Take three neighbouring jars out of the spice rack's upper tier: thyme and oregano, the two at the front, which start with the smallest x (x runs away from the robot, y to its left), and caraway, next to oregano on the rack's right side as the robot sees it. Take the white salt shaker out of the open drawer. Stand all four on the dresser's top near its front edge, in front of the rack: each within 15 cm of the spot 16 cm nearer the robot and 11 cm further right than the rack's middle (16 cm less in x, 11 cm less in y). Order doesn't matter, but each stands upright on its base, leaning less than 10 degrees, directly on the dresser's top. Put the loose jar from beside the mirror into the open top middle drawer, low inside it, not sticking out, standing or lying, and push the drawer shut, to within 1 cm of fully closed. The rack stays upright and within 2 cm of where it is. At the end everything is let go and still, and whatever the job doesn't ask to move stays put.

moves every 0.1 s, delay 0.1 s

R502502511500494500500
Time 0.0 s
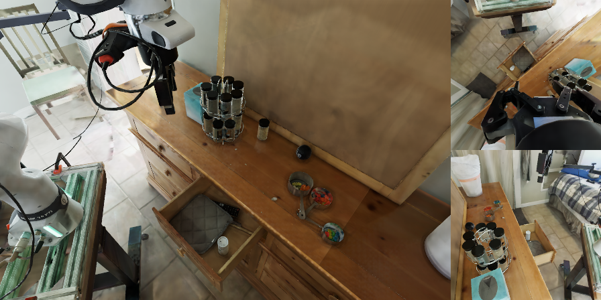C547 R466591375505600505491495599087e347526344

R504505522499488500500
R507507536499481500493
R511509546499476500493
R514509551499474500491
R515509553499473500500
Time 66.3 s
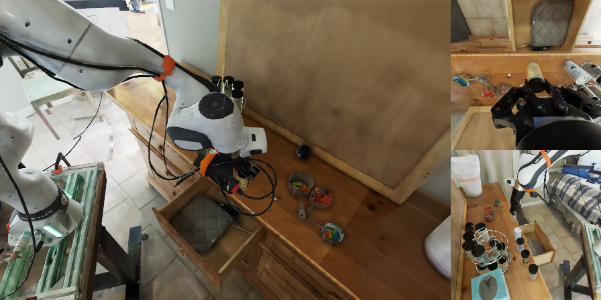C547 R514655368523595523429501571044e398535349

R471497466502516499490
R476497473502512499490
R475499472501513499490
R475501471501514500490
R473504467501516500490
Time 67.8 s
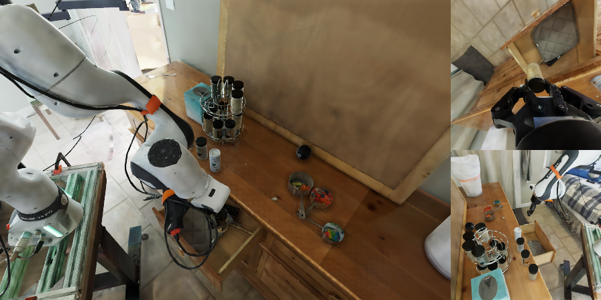C547 R496674339533594508476501597044e396534346

R502542505501514500490
R504546506501516499490
R506538506501512500490
R507541506501512500490
R509544504501513499490
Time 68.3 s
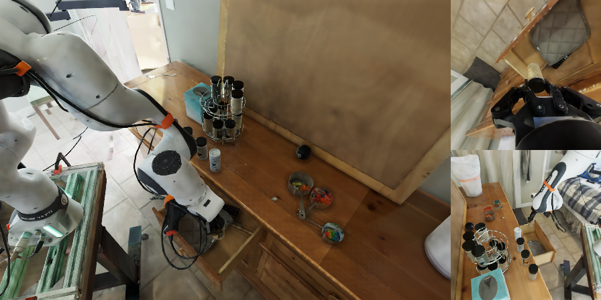C547 R494688339533594501493501600044e408542348

R509548505502515499490
R508541506502512500490
R508544505502507500490
R510545504502504499490
R510549504502502499490
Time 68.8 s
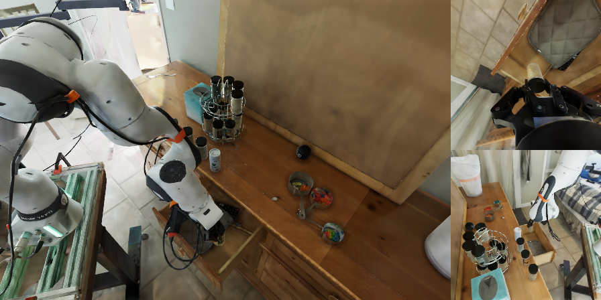C547 R495702340533594497506502600044e419552347

R509539503
R509539503
R510536505
R509534506
R509532506
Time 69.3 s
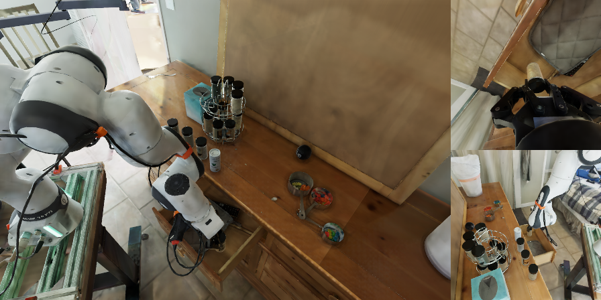C547 R496717339533594496507502600044e428564342

R508528506
R508523506
R507517506
R506514506
R506513506
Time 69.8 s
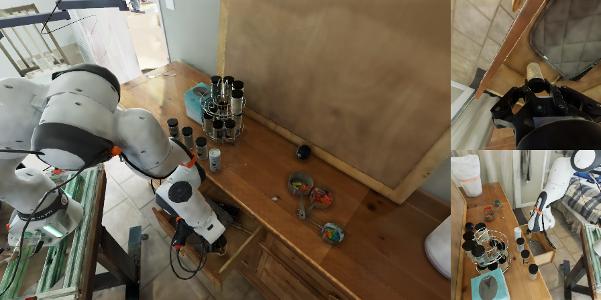C547 R497724339533594496507502600044e432570340

R505513506
R505511506
R504511506
R504511506
R504509506
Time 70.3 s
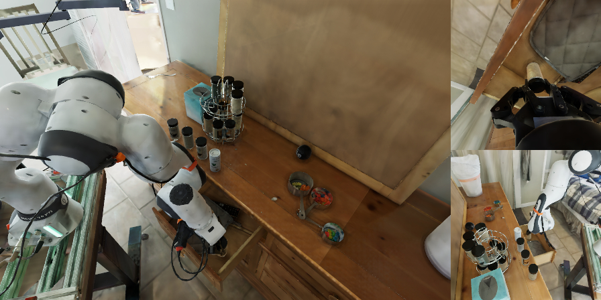C547 R497727339533594496507502600044e433573339

R504507506
R504505506
R504504506
R503503505
R502502503
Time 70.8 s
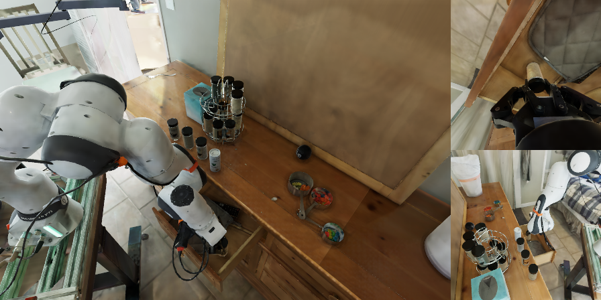C547 R498729340534594497507501600044e434575339

R500501501
hold
hold
hold
hold
R499500500500500500516
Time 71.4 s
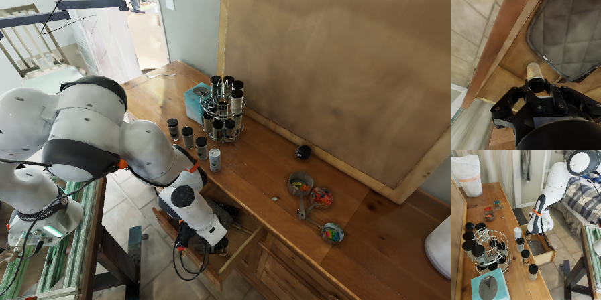C547 R498729340534594498507500600044e434576338

R499500500500500500516
R499499500500500500516
R499499500500500500510
R495489500
R491479501
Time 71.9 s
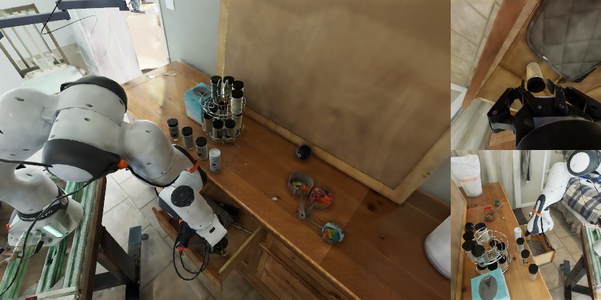C547 R498729340534594498507500600060e433575338

R489458499500498502495
R488440498501495504495
R478427493502493507489
R466421488503491509493
R445437482503490510488
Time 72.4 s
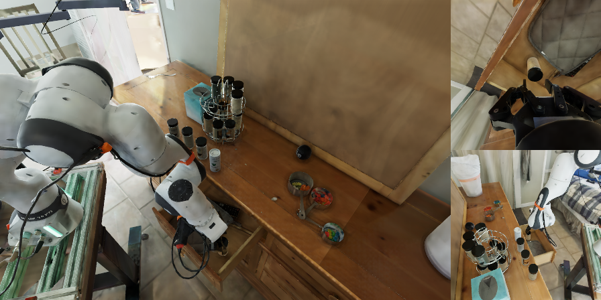C547 R498716339534594499504499600050e428565338

R427455479504489510493
R414475476504489510488
R410487474504489510493
R412493475504488510488
R416496477504488509493
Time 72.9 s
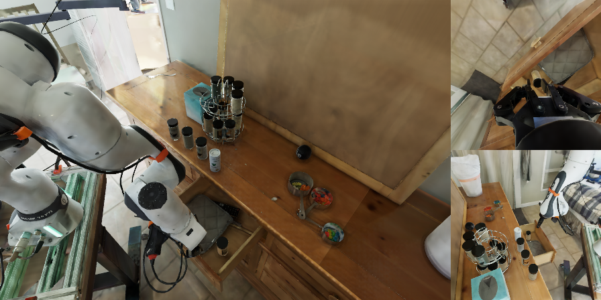C547 R475705329524597506493495600032e412548329

R427512483504488509488
R437528488504488508494
R458545497504489508489
R478558504504489507494
R493560506503491506490
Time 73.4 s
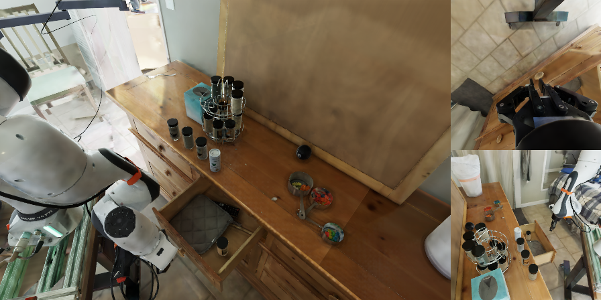C547 R451713323513598513481489598017e407549315

R502559505501492505495
R506549502500494504495
R507538500500495503500
R506524497499496501500
R504513495499497500500
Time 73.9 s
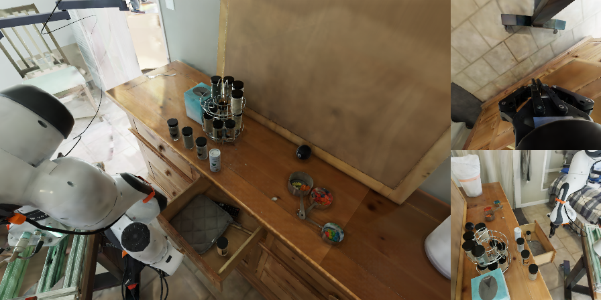C547 R450730326506598518475484595008e417563310

R502506494
R501502494
R501501494
R500501494
R500501495
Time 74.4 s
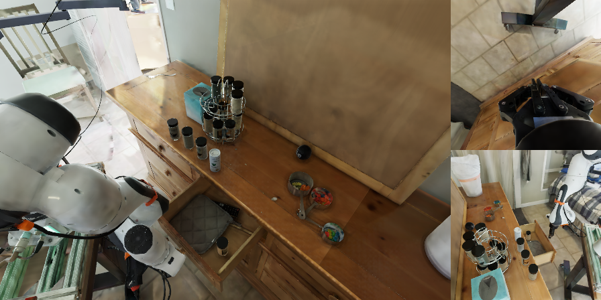C547 R451732326506598517473485595008e419566309

R500501497
hold
hold
hold
hold
